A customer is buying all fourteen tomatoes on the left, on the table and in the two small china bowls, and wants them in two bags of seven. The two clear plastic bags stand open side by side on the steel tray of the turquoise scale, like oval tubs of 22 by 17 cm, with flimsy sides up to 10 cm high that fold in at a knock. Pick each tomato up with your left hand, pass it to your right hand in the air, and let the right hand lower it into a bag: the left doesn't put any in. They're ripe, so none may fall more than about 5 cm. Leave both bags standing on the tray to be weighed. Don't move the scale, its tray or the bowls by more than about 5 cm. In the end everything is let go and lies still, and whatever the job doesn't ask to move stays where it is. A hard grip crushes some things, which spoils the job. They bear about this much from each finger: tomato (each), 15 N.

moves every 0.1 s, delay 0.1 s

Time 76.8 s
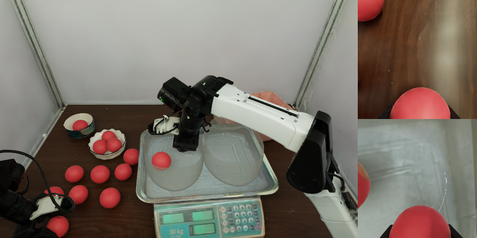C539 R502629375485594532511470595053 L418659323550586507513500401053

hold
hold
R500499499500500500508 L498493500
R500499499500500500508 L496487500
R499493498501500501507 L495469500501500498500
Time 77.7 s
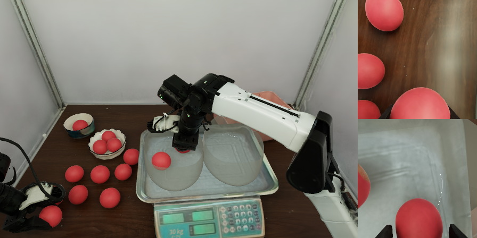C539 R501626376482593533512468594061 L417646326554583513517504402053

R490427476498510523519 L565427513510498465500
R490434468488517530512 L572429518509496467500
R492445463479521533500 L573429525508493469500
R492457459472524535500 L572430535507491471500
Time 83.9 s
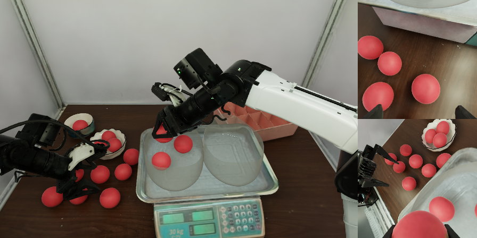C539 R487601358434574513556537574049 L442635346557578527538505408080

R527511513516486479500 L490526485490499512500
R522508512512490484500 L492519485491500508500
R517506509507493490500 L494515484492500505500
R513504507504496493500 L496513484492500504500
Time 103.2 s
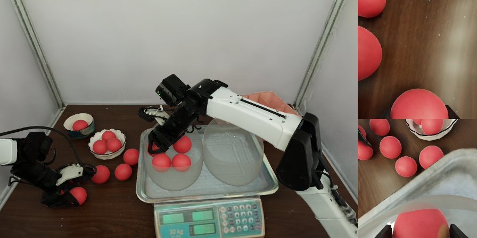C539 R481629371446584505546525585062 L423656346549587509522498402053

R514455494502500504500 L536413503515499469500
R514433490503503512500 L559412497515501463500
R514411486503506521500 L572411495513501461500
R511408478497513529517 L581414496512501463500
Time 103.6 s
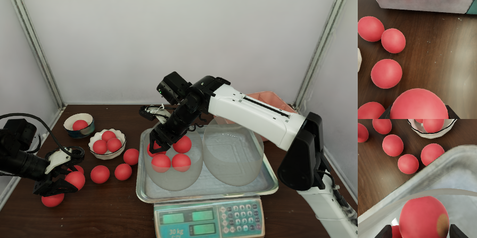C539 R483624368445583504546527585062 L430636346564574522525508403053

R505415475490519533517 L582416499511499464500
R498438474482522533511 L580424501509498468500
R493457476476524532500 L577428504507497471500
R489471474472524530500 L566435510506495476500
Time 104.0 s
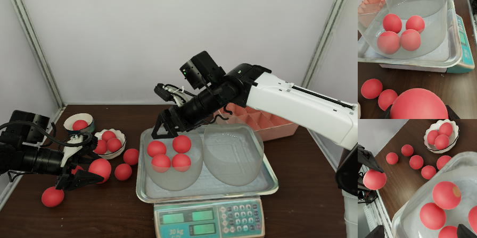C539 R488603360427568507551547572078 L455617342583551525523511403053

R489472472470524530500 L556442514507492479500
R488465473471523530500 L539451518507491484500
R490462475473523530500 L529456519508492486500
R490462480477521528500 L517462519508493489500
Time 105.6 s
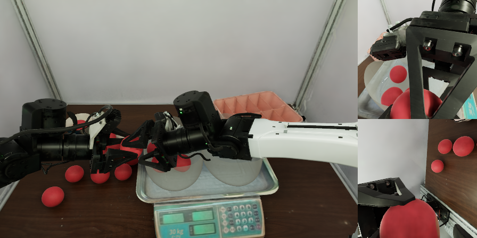C539 R470603343408537510537593506069 L474600345589530533531512406053

R495492509504504503495
R496492509503504503495
R497492508503504502495
R497493508503504502495
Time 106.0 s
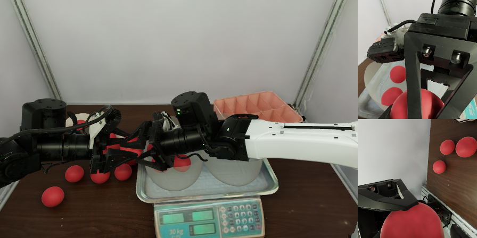C539 R469602343407536510536593507063 L474600345589530533531512406053

R498493508503504502495
R498495508503504502495
R499496507502503502495
R500497506502502501495
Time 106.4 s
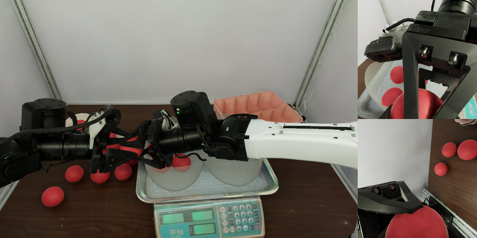C539 R468601344407534513535593507057 L474599345589530534531512406053

R500498504501501501495
R501499502500501500495
R501499502500500500495
R501499501500500500495
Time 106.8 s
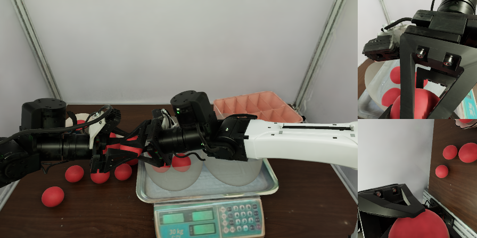C539 R468601345407534514535593508051 L474599345589530533531513406053

hold
hold
hold
hold
L500501499499500500527
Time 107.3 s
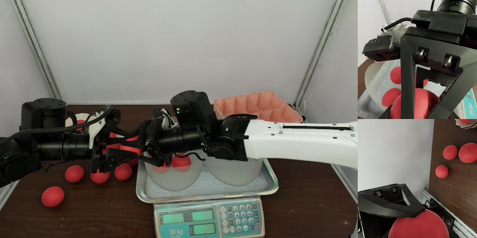C539 R468601345407534514535593508049 L474599345589530533531513406053

L500501499499500500527
L500502499499499500518
R500497499 L499505500
R500496499 L498506501498498502500
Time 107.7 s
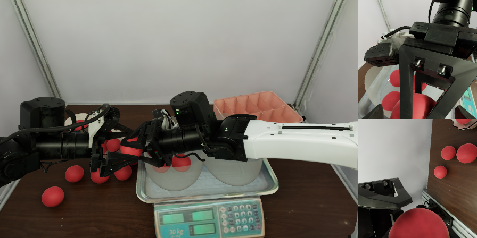C539 R468602345407535515536593507049 L475598344590528532530513405079

R500496498 L499507501498498502500
R507494497 L491505499498498502500
R515491497 L484503496498498502500
R527491506504502493500 L463505493497498504500
R538491514507505486500 L445509490495498506500
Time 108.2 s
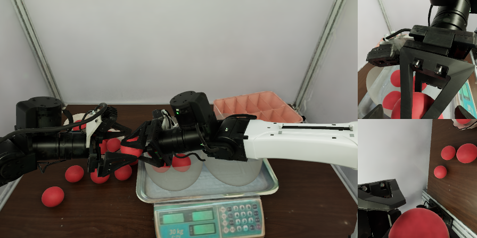C539 R468602345408535515536593507049 L473596344590527534531514406079

R541493524510507480500 L431526492491499511500
R537492531513509476500 L427542490487501515500
R531495534515509474500 L428554489483503518500
R529504534515509471500 L429557485481504518500
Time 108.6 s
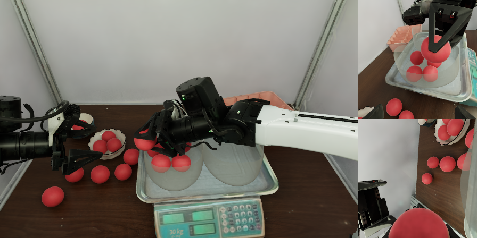C539 R477598352415547523550586511049 L449598347583535544541516410079

R527521536513509468500 L433559480480505519500
R529533537511510465500 L435557476480505518500
R531533538511511464500 L440556475479505520500
R533526537512511465500 L440556477479503523500
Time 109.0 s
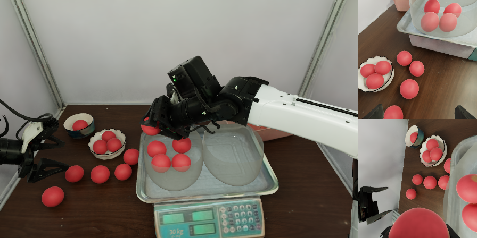C539 R481597362430560537569571516049 L424615349570558542546509412079

R533519536512510467500 L444556480478501528500
R534517534511510468500 L447558482477498530500
R531517527509508472500 L458550484478497528500
R529517521506507476500 L466545486480495526500
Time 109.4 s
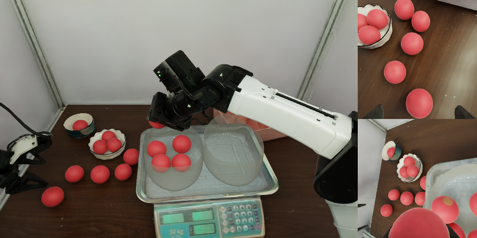C539 R485600372449570550585551515049 L406630347551580531546505411079

R525515512503504482500 L477536487483495519500
R520510507502503487500 L486530487485495514500
R517507505502502491500 L493522487487496507500
R513505505502501493500 L498517486489497503500
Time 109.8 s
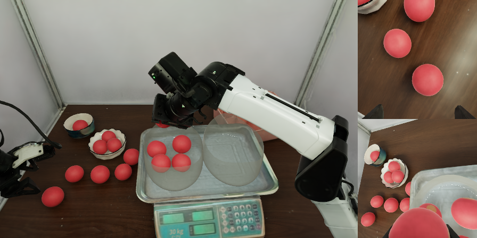C539 R489603375460574554591539514049 L398637347532592525548507413079

R511504505502501494500 L502514486490498500500
R511504504502501494500 L504512485491499499500
R510504504501501495500 L505512485491500498500
R508503502500501496500 L506511485491500498500
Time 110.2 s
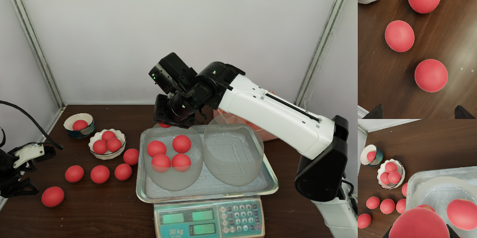C539 R490603376463575555592536514049 L397638347528593524550507414079

R505503501 L506510486492500497500
R502502499 L505506489494500498500
L503503492496500498500
R498500499 L502500495
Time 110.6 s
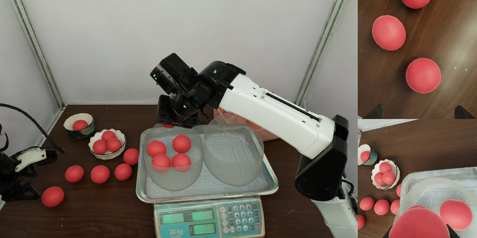C539 R493604376466576555594533513049 L398641344529594519550502413079

R497499500 L501500497
R497499500
R497499500
R498499500
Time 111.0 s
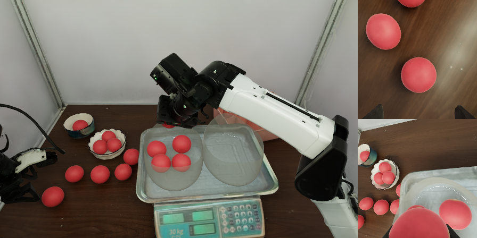C539 R493604376466576555594533513049 L399641343530594517550499413079

R498500500
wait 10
R498506501499500500500 L503506502
R498513503498500498500 L505512503
R498529507497500496500 L508522505
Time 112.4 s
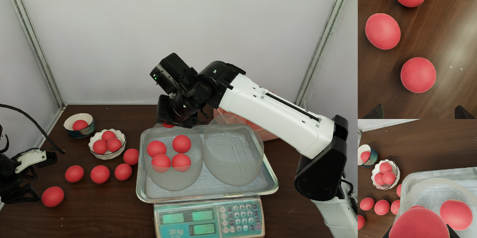C539 R492604377466576555594533513049 L399642343530594516550499413079

R498543511495500493500 L510527509
R499546514494500493500 L511528512
R500546517494500492500 L509526514503499501500
R501539516495499493500 L507522514504498501500
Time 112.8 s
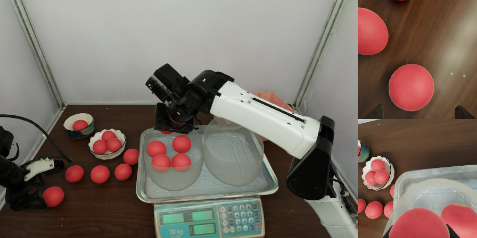C539 R491615379470579553595529511049 L402650342531594514548497412079

R500526514496499496500 L505519514504498501500
R501511509498498498500 L504515513503498501500
R501503506 L504513512503498501500
R504503502498498498500 L503509510
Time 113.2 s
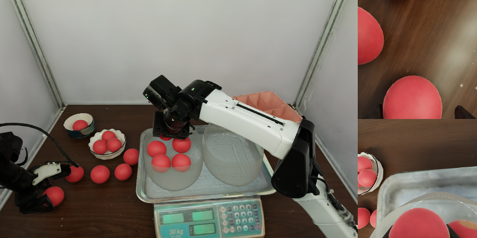C539 R490624384473582550596525510049 L403656344531594515549498413079

R504502501 L502506508
R504501500 L501503507501499501495
R506501500 L502502505501499501495
R506501500 L502502504500499501495
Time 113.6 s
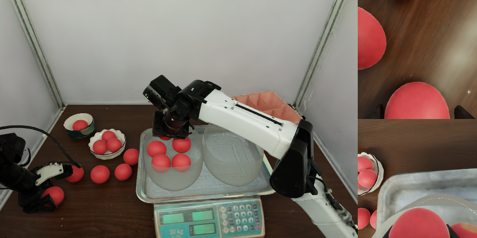C539 R489624384473582550596526510049 L404658345530594517549499413076

R506502500 L501501504501499501495
R506502500 L501501503501499501495
R504502499 L500501503500500501495
R502501498 L500501501500500501495
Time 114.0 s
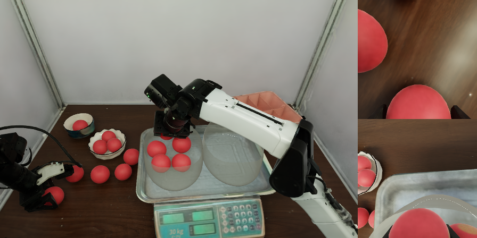C539 R490624384473583549596525511049 L404658346530594517550500413069

R501501498 L499501501500500501495
L498500501500500501495
L498500500500500501495
L499500500500500501495
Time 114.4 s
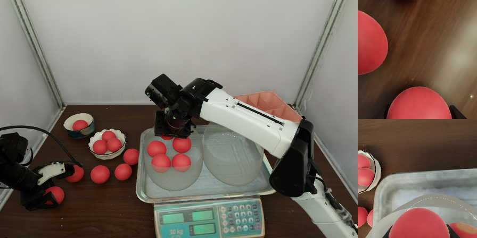C539 R491624384474583549596524511049 L404658346530594517550500413063

L499500500500500500495
L500500500500500500495
L500500500500500500495
hold
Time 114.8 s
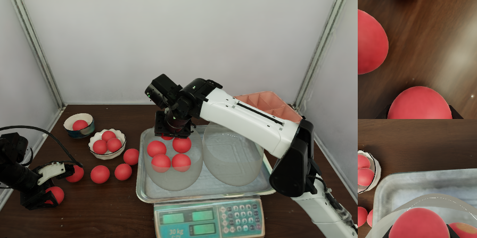C539 R491624384474583549596524511049 L404658346530594517550500413058

hold
hold
R500501500500500500509 L499492499
R500501500500500500509 L497485498
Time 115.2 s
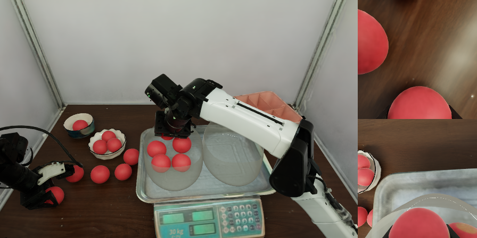C539 R491624384474583549596524511050 L404658346530594517550500413056

R501496497501500501506 L499467497502501496500
R502491493 L501449498505503493500
R504476486503500503500 L520431500513506481500
R507460479504501505500 L542422499519510469500
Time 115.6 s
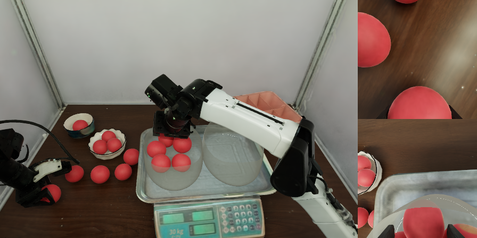C539 R491625384473583549596525511057 L404651346531593518550500413056

R507443475506500511500 L567423494520513462500
R503428472508500518500 L581424493520515459500
R498430468505498526522 L589425495519514461500
R492436466501496532522 L593425497518512463500
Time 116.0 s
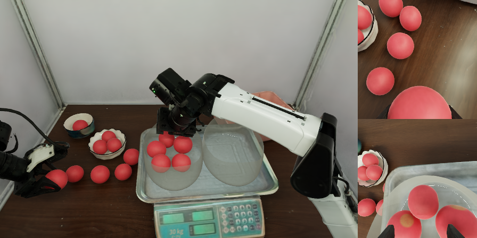C539 R493617379470581550595527513057 L415636345552580529543504410056

R487450462495493536515 L592428498516508466500
R481460460492491537500 L591432500513506467500
R477468457489489538500 L586437503510503470500
R476469456488488538500 L583438508509501472500
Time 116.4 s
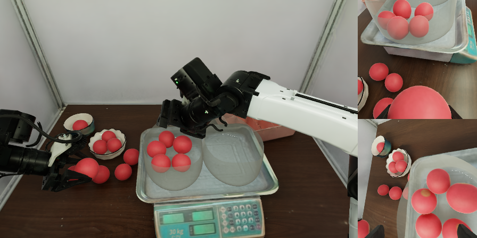C539 R494604367446571545583553515079 L447617342578555529529509405056

R475468454487488538500 L570445513509498477500
R476466453486487539500 L559449516510496480500
R475466455487487537500 L540458519509494484500
R475467458488487535500 L528462517509494487500
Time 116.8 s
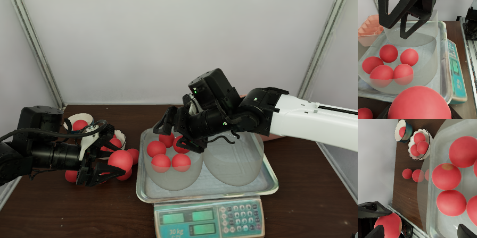C539 R491603356425559531565575512079 L469608340587541526525507403056

R473470465490489531500 L516465515509495489500
R472473470492490527500 L509467512509496490500
R470477480495493521500 L506469510509497491500
R469480487498495516500 L505470509509498492500
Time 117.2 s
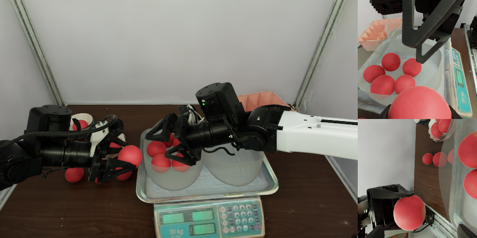C539 R484601347412544519546589508079 L473607342588538529529506405056

R467488493499496511500 L505472507509499493500
R466497497499497507500 L505473506509500493500
R466495499500498507495 L504474505508500494500
R468489499501498508495 L503477504507500495500
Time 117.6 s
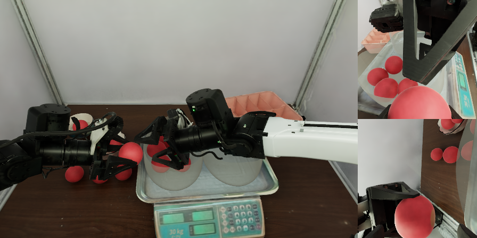C539 R477603346410540516541591506078 L474604344588535532531508405056

R473485499501499508495 L502483503505500496500
R478488498501499506495 L502488501504501497500
R485491497500499505495 L501493500502501498500
R490492497500499504495 L500495499
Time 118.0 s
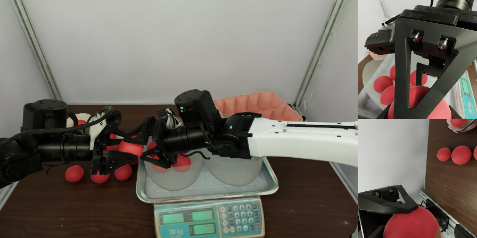C539 R470602347408536515538592508071 L474600345589531533531511406056

R492493497500500503495 L500497499
R493493497500500503495 L500498499
R493494497500500502495 L500498499
R494495497499500502495 L500498499
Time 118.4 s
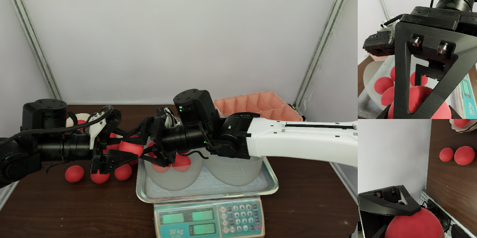C539 R470601347408535515537593508065 L474600345589530533531512406056

R494496497499500502495 L500498499
R496498498500500502495
R498499499500500501495
R499499500500500500495
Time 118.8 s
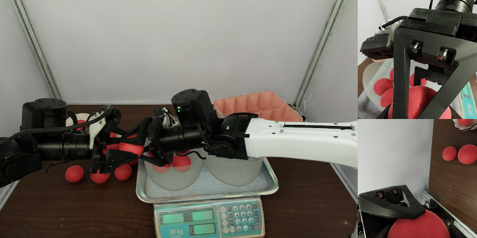C539 R468600346407534515535593508059 L475599345590530533530512405056

R500500500500500500495
R500500500500500500495
hold
hold
